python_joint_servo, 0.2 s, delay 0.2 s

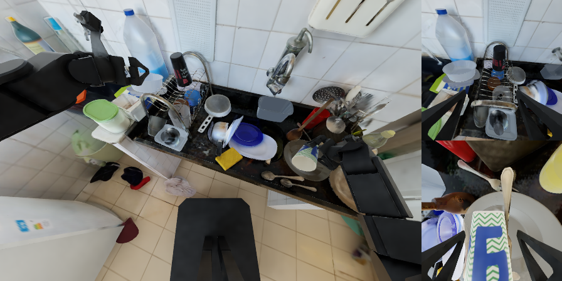R joints 8 35 -12 -97 -62 -40 59, 454 -461 58, 48 3 -88, -68 -62 -39, 94. L joints 59 -66 -64 118 78 34 -31, 609 276 355, 85 -25 -47, -26 -96 4, 91. Torso joints 13. Base. Camera 218 27 570, 50 0 -86, 0 -100 0
right.servo_j([0.132, 0.605, -0.201, -1.697, -1.079, -0.704, 1.025])
right.gripper.move(0.094)
left.servo_j([1.023, -1.144, -1.110, 2.062, 1.363, 0.594, -0.533])
left.gripper.move(0.091)
torso.move(0.013)
base.move(0.000, 0.000, 0.000)

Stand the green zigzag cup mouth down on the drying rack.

right.servo_j([0.132, 0.599, -0.201, -1.696, -1.079, -0.703, 1.024])
left.servo_j([0.935, -1.416, -1.071, 2.104, 1.448, 0.289, -0.365])
left.gripper.move(0.092)
base.move(0.000, 0.000, 0.002)
